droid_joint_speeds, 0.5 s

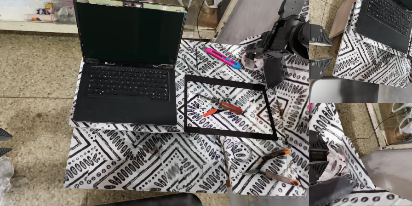R joints -36 -27 0 -59 -48 57 -29, 606 -477 114, 46 -23 -86, -45 -89 0, 22. L joints -35 95 -68 -111 35 -1 -46, 301 311 193, 8 -57 -82, -99 -14 0, 26. Camera 156 29 685, 41 -15 -90, -12 -99 11

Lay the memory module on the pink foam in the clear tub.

[-0.24, -0.01, 0.15, 0.42, 0.14, -0.13, 0.23, 1.00, 0.00, 0.00, 0.00, 0.00, 0.00, 0.00, 0.00, 0.76]
